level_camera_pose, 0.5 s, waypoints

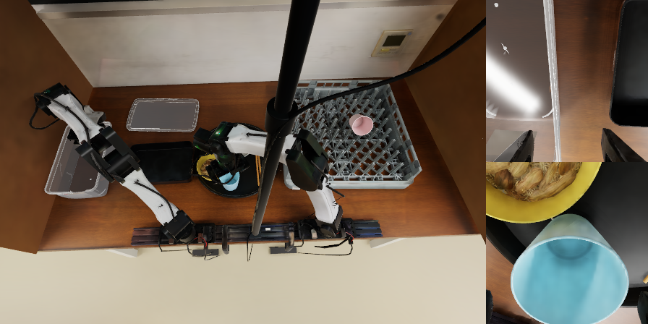R -65 809 382, 0 100 -1, 88 1 47, 93. L -536 737 467, -10 100 -2, 99 10 4, 44. Camera 916, -1 88 47, 100 2 0
R484702345500600499588501547093 L366684367490600498599510504044

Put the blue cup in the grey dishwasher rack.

R485712345501600499588499547094 L379684372494600502598506479044
